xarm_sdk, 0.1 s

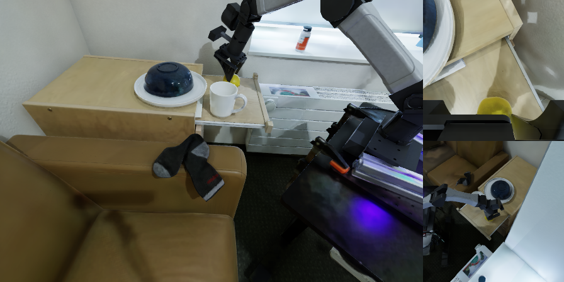R 538 -15 13, 33 10 -94, 29 -96 0, 57. Camera 92 573 390, 46 -51 -72, -70 -71 6
arm.set_servo_cartesian([538.2, -15.3, 13.1, -179.8, -20.1, 16.6])
arm.set_gripper_position(651)

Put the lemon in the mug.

arm.set_servo_cartesian([532.0, -9.0, 95.3, -180.8, -22.8, 17.0])
arm.set_gripper_position(588)
